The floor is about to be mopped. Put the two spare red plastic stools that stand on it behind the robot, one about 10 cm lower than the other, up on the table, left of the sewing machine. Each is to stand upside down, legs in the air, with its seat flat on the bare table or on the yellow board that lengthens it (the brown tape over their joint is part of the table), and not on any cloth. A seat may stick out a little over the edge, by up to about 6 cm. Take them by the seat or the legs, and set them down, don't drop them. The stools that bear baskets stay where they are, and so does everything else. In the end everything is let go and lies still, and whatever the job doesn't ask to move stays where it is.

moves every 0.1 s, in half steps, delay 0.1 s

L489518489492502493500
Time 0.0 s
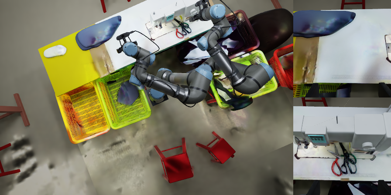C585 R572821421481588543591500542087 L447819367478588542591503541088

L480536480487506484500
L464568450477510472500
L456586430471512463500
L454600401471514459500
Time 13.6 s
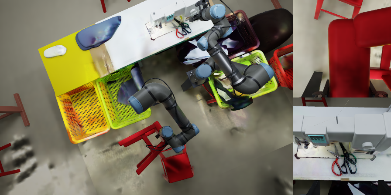C585 R572821421481588543591500542087 L508886205491598484418484444052

L342486534488506521490
L342488538490510522490
L345492548489514524490
L345492552489516524490
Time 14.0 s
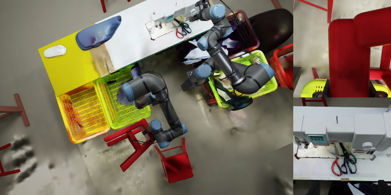C585 R572821421481588543591500542087 L479883211478595476419469450052

L349496560489520524490
L350496567489522524490
L356500575490524526490
L356500580489526528490
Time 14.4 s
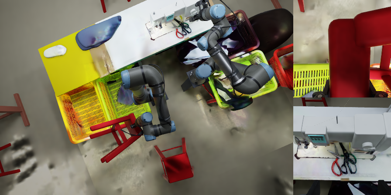C585 R572821421481588543591500542087 L452882221462588473420454463052

L360500586490530531490
L363500591492532533490
L369498598493534534490
L371498603495536536490
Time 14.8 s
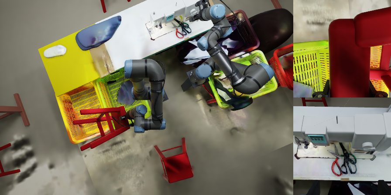C585 R572821421481588543591500542087 L427882236441577476425437481052

L379496610497538537490
L385498617500538540490
L394498627501540541490
L399498631503540544490
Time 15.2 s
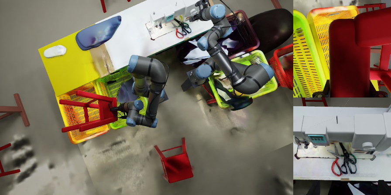C585 R572821421481588543591500542087 L406882255421560490440420500052

L413498638507542543490
L423498640511544545490
L443502643514546542490
L455504641517546541490
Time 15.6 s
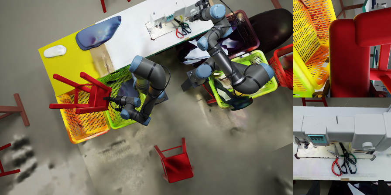C585 R572821421481588543591500542087 L390881279408536515466407510052

L478508641519548535490
L491512642519550533490
L515518641518554526490
L526522640519556522490
